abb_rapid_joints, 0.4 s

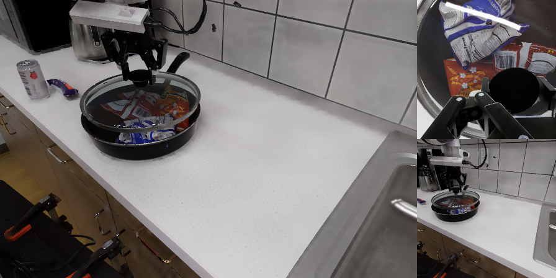R joints 4 -7 0 -141 4 137 -20, 472 41 138, 3 4 -100, -33 94 3, 59. Camera 57 -428 427, 66 45 -60, 56 -83 1
MoveAbsJ [3.9,-6.6,0.0,-141.3,3.6,136.7,-20.1], vmax, fine, tool0;
g_MoveTo 58.8;

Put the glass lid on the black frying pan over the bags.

MoveAbsJ [3.8,-5.0,-0.3,-142.8,4.8,140.3,-21.7], vmax, fine, tool0;
g_MoveTo 80.2;
